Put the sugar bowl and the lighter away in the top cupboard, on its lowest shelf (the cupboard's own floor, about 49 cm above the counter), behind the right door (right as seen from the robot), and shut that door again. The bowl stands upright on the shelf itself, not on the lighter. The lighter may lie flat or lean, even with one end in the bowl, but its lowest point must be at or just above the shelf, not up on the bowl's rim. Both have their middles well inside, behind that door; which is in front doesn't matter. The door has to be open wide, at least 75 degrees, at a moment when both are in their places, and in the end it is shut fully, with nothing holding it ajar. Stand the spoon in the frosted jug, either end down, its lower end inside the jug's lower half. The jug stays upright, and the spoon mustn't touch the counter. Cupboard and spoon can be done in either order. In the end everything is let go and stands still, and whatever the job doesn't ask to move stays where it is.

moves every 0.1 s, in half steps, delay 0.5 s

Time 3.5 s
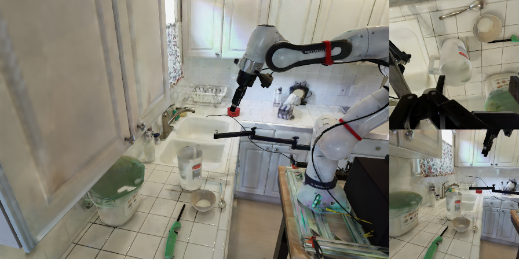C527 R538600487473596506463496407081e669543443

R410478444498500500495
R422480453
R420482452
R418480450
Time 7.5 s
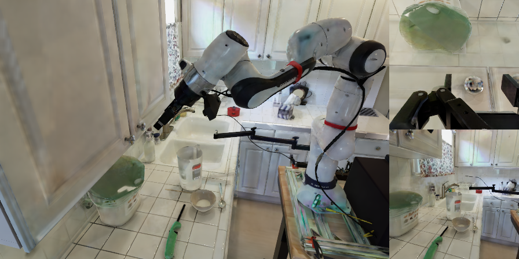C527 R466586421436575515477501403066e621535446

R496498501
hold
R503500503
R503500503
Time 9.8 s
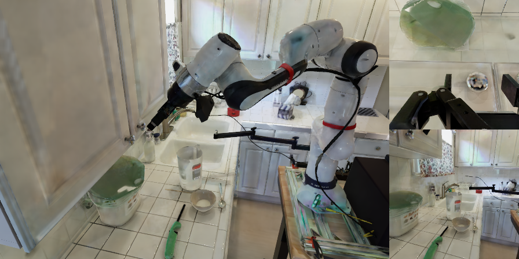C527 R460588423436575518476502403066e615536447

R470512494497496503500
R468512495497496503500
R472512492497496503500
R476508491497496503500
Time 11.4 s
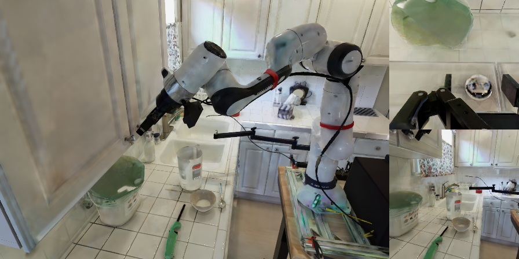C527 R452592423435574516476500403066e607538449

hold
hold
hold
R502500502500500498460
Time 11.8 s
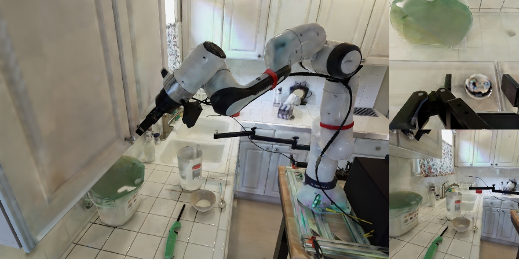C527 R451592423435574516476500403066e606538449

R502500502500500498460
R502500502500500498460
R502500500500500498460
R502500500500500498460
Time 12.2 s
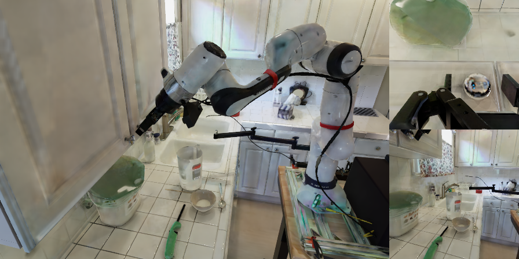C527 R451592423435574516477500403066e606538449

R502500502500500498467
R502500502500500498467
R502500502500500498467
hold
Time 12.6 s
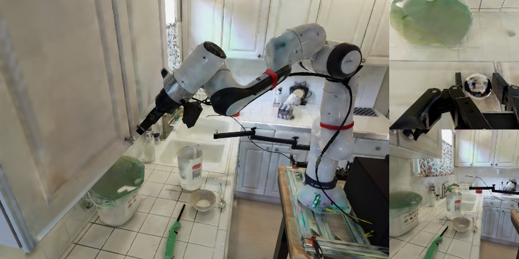C527 R451592423435574516476500403039e606538449

hold
hold
hold
hold
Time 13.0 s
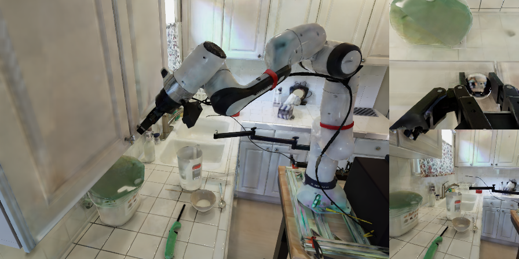C527 R451592423435574516477500403034e606538449

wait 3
R530500498502490500490
R559500491502480500490
R560500493502480502490
R582500492503474503490
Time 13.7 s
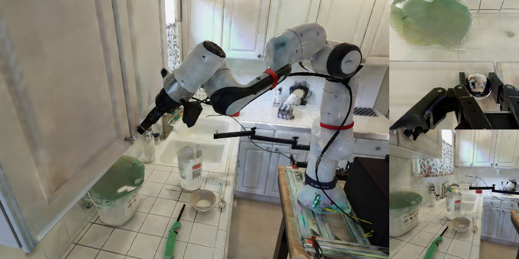C527 R451592423435575515477500403034e606538449

R597500493503470505490
R611500494504466507490
R596500498504472507490
R599500503504472509490
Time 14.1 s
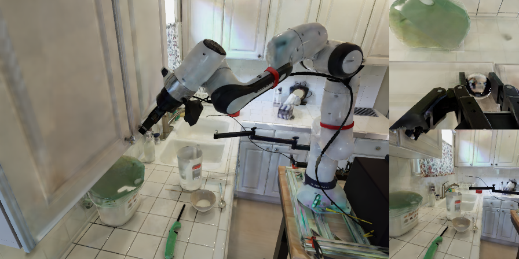C527 R454592422436576512480499402034e608538449

R604500506504470509490
R613500510504466509490
R594500510502474510490
R596500516502472510490
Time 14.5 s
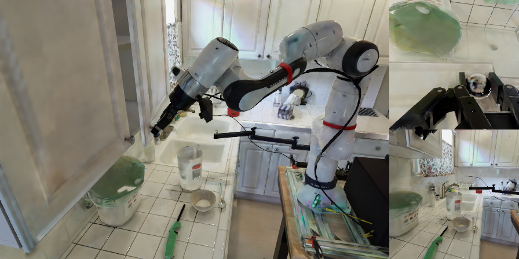C527 R464592421436577503493498400034e619535447

R596500520502472510490
R604500525502468510490
R585500523502476510490
R587500526502474508490
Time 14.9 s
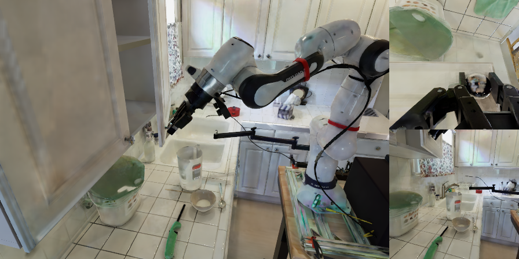C527 R478592421437577493509498400034e634534448

R589500532502474508490
R598500538501470506490
R583500533501474506490
R586500539501474506490
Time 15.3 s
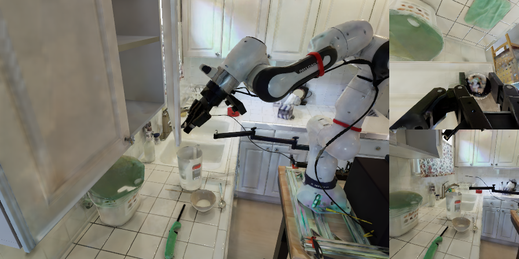C527 R489592423438577485522498402034e644535451

R587500545502472508490
R593500552502470508490
R577500545502474508490
R578500551500474508490
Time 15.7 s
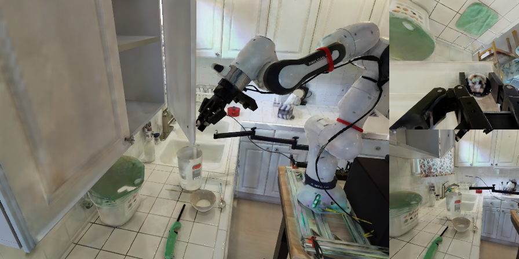C527 R500592427440576476534498406034e655537458

R577500555499474506490
R583498560499470506490
R566498549499478506490
R563498556499476506490
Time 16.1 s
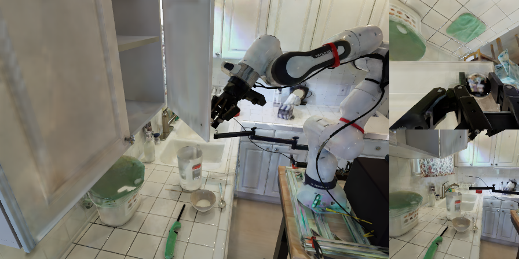C527 R511592432444576468547498412034e665541465

R562498560499476506490
R568498567499472506490
R555498556499478506490
R552498560501478506490
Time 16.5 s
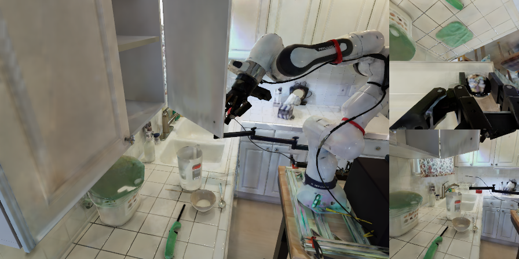C527 R522592439449576460560498420034e674547471

R551498565503476505490
R557498574503472503490
R546498560503478503490
R543498566503476503490
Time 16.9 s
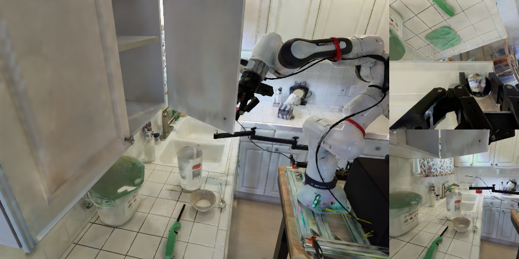C527 R531592447454575452571498429034e680553476

R542498571503474503490
R546498582504470501490
R537498566504476501490
R534498570505476503490
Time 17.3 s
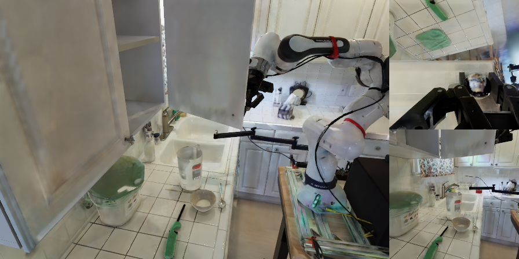C527 R538592456460574446579498439034e684557480

R533498577504474501490
R535498585504470501490
R529498576504474501490
R523498569504476501490
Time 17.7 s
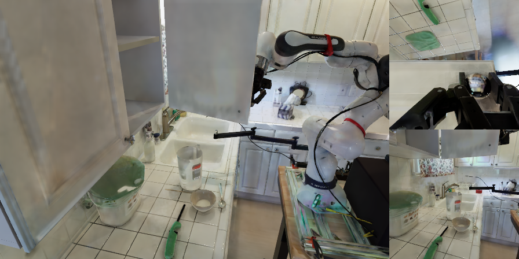C527 R545592466467574441587498450034e684559484

R519500559504480501490
R516500556504482501490
R513500550504484499490
R512500545506484499490
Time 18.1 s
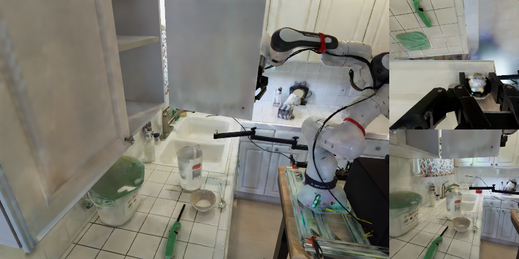C527 R549592476474573437592499462034e682560489

R510500539506488499490
R507500533506488499490
R507500531506490499490
R506500529506490499490
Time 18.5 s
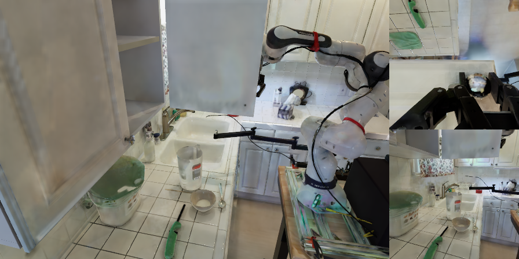C527 R552592484480573434596499470034e679561494

R508500529506490499490
R507500525506492499490
R506500519506494499490
R505500515506496501490
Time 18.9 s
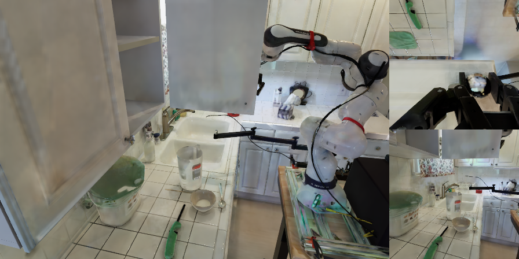C527 R553592489483573433597500475034e676561496

R504500511506496501490
R504500511506496501490
R504500511506496501490
R504500511506496501490
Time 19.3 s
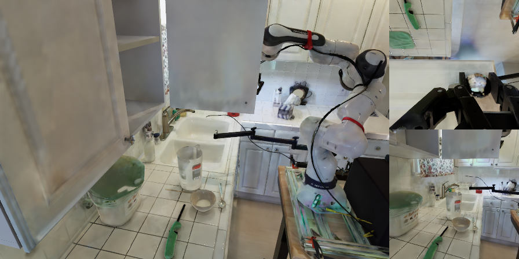C527 R554592491485573433598500478034e675560498

R504500511506496501490
R504500511506496499490
R504500511506496499524
R504500511506496501524
R504500511506496499524
R496502511506500501516
R491506508506502501507
R491510506
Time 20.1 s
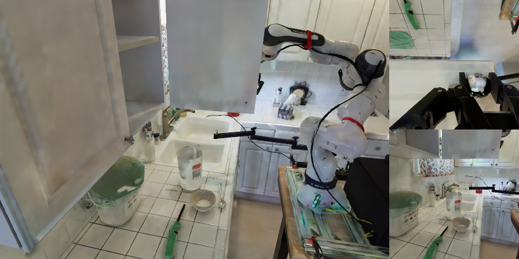C527 R554592492486573433598500479034e674560498

R493510504
R492508502
R492504502
R492504502
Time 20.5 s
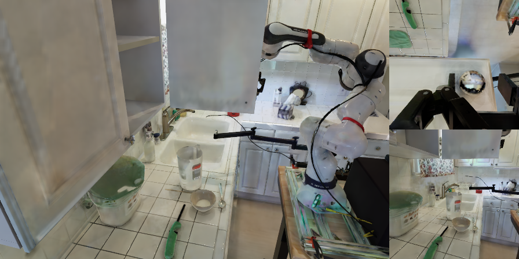C527 R555591492487573433598500481058e674560498

R494504499
R496504499
R498504498
R500504498
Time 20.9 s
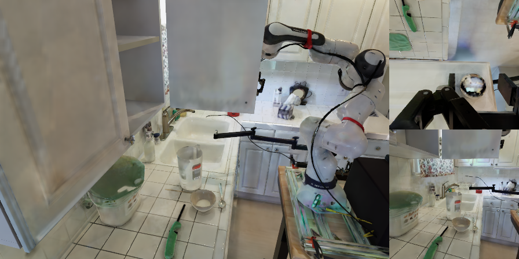C527 R555592493488574434598500481058e674560498

R502504498
hold
hold
hold
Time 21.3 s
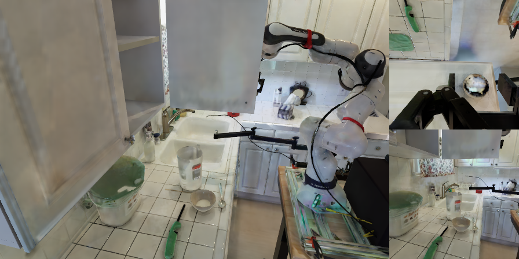C527 R554592493486575435598501480058e674560498

hold
hold
R514490519500504498500
R526480537501506496500
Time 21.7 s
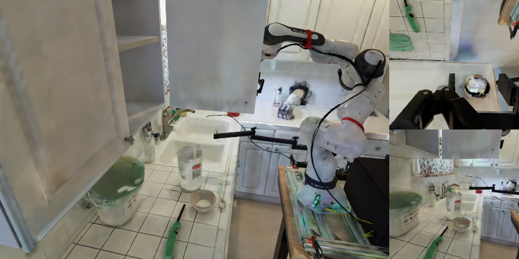C527 R554592493487575435598501481058e674560498

R550462534505516493500
R573444523510524490500
R598426491514534489500
R614414461518540488500
R611422443516540488500
R600434433510536492500
R589446430507534494500
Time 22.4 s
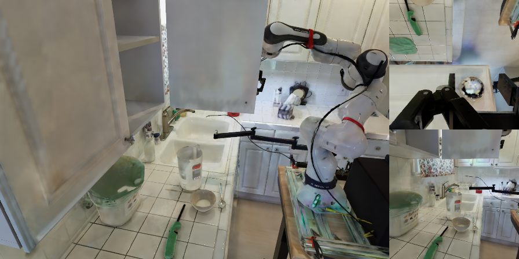C527 R557591496484575436597499475058e677560495

R565464443501524496500
R558470436501528496500
R556472427503534493500
R545478435503528493500
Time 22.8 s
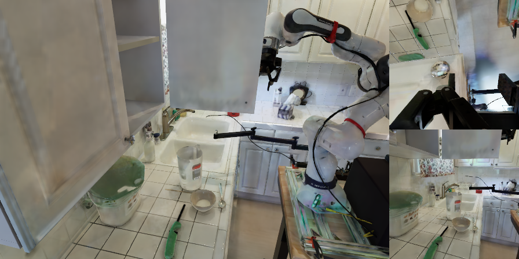C527 R570579494477583449590497456058e687561482

R538488428505532493500
R527496425506538490500
R509510418508544488500
R494520417510550488500
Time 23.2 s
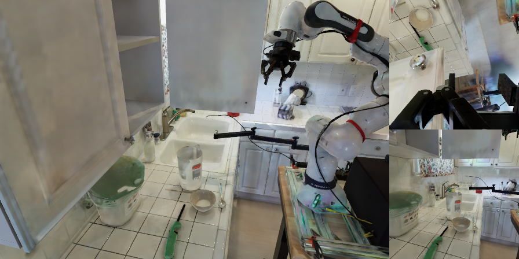C527 R579573486472586457581497442058e694564470

R474532420510552490500
R463540424510554492500
R474530446507538496500
R469532451505536497500
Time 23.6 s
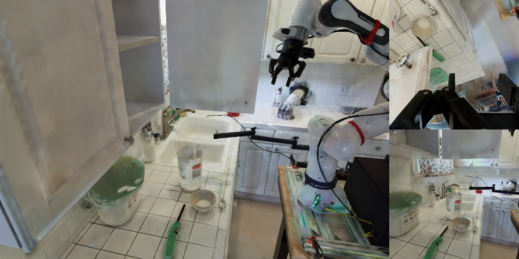C527 R582571477470589466569496428058e698567460

R465534450506538499500
R468528454504532499500
R461534451506534499500
R455538452506536499500
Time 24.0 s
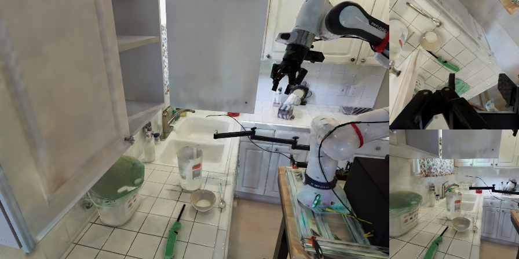C527 R578576466470593481549498413058e699568448

R453536455506534499500
R447540454507536496500
R441542455507536496500
R439542456508536498500
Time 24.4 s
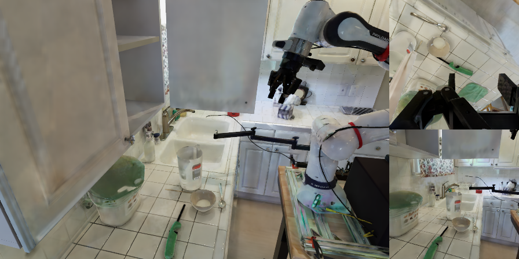C527 R571582459471595491531501405058e697567440

R435544457508536498500
R433546455508536498500
R431546456508536498500
R450530466504526499500
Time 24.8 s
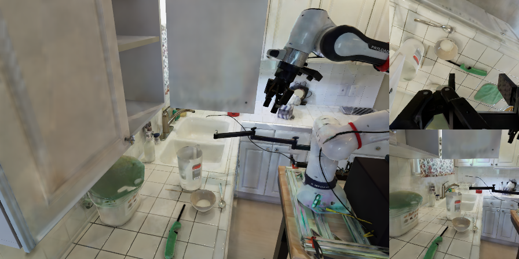C527 R565589454471596500516504401058e695566434

R448530466504526501504
R443530463504528501500
R433538455507530503500
R444528459506524501500
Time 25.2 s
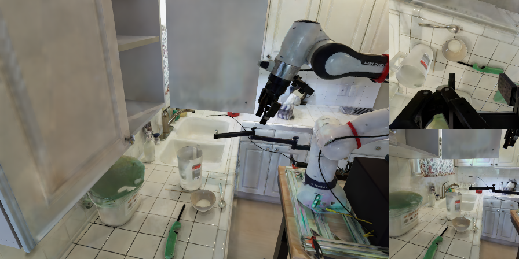C527 R556597448473596510498510401058e689563428

R440530460506524501500
R435528457504528501500
R426534451505530503500
R437526456504524501500
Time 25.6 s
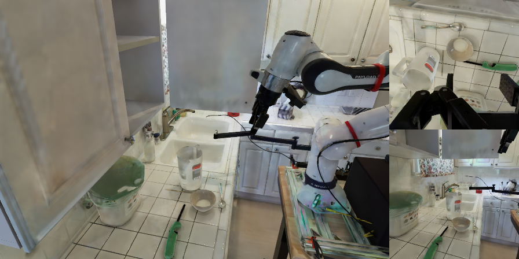C527 R548604445476595517485514402062e683559423

R437528454505526503500
R433532453505528503500
R426538451505530505500
R439528456505524503500
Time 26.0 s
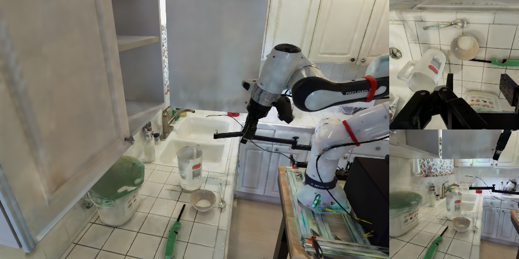C527 R540612441478594526472519406062e675556418

R438532458505524503500
R433534457507528505500
R427540456510530506500
R441530462507524505500
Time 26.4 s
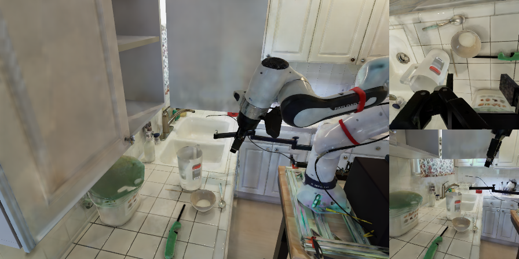C527 R532619437481593532459522412062e665553413

R439532462508524507500
R436536461508526507500
R430544458510530508500
R443532463508524507500
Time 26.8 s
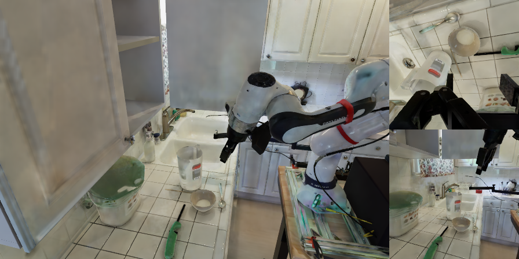C527 R524627433484591538447524419062e654551409

R443534465510524506505
R441538464510526508505
R436550461510530510500
R450536468510524506500
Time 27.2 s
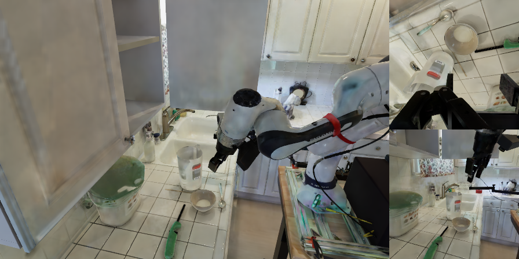C527 R516635429487589543436526428062e643552405

R449540472512526508500
R449546470514528509500
R444558467514532509500
R459546472515526505500
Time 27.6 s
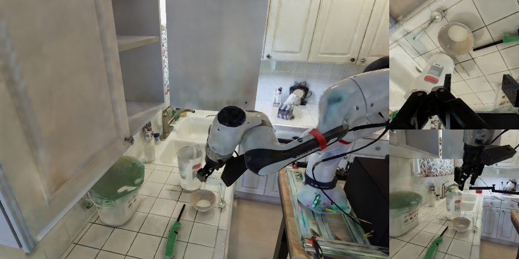C527 R508643426490587547426525438067e632555400

R458554474516528507500
R455560473516530507500
R451570470516532509500
R460556474513526505500
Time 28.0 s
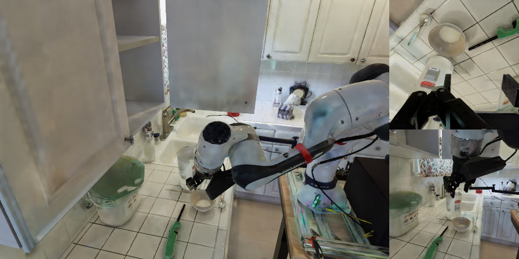C527 R501650423492586550418523448067e622560396

R458562476516526507500
R458568476514528507500
R453578471514532509500
R464564475511524506500
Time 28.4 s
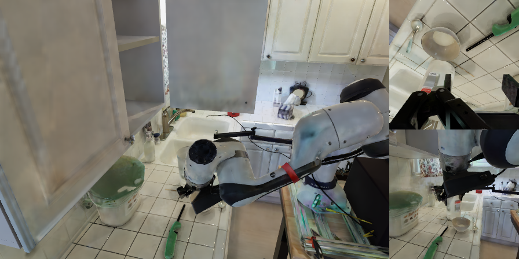C527 R495659421495584555411521460067e614569390

R462570477513526505500
R464576477514528507500
R460586474512532510500
R468570476510524506500
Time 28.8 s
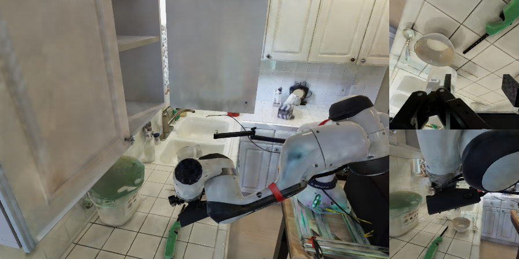C527 R489668420499581559405518473067e605580386

R469576478511524506500
R471582480512528508500
R470588476510530510500
R475578479510524506500
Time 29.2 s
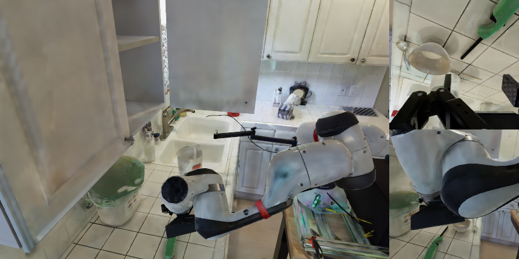C527 R483677419503578562402514487067e597591385

R478574482509520504500
R484566481507518503500
R487560478505518503500
R493552477505516503500
